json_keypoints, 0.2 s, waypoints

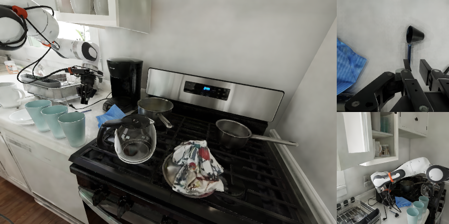R 580 195 65, -43 -20 -88, -18 97 -14, 22. Camera 149 -575 423, 81 40 -44, 49 -87 11
{"arm": {"points": [631.2, 218.8, 170.7, 583.6, 174.4, 67.7, 576.2, 214.9, 62.1]}}

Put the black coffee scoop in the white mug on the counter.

{"arm": {"points": [635.1, 216.3, 162.7, 587.0, 172.4, 59.8, 580.1, 212.8, 54.2]}}
